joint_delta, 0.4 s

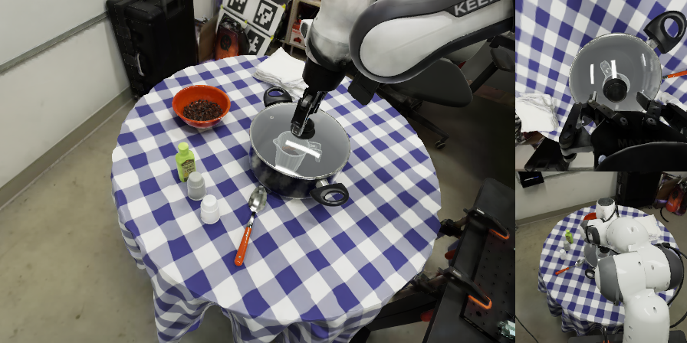R joints 3 26 3 -108 -3 135 -1, 636 71 156, 1 0 -100, -18 98 -1, 84. Camera 456 516 573, 32 -50 -80, -75 -65 11

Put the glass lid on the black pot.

R499393504479510411496500
